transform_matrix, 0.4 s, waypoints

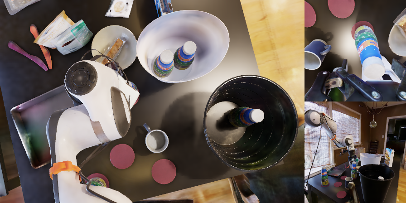R 629 31 199, 3 -19 -98, 98 18 -1, 84. Camera 519 -25 1153, 8 -3 -100, -2 -100 3
matrix: -0.174 0.984 0.026 0.629 0.966 0.176 -0.188 0.031 -0.190 -0.008 -0.982 0.199; gripper: 0.084

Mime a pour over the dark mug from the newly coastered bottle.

matrix: -0.136 0.986 0.100 0.631 0.801 0.169 -0.575 0.037 -0.583 0.002 -0.812 0.152; gripper: 0.085
